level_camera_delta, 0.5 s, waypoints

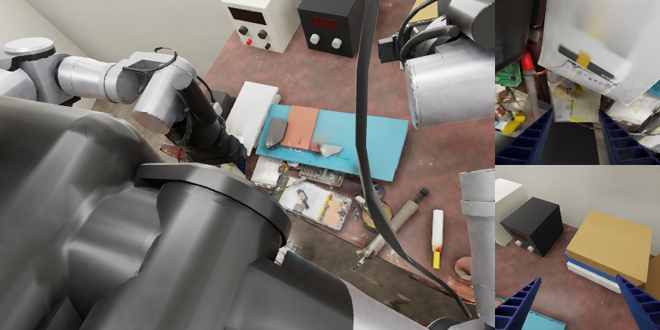R 134 481 411, 7 57 82, 100 -2 -7, 103. L -290 683 308, 1 100 -8, 100 -1 1, 63. Camera 705, -31 86 40, 94 34 0

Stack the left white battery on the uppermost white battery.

L502462471502517501488
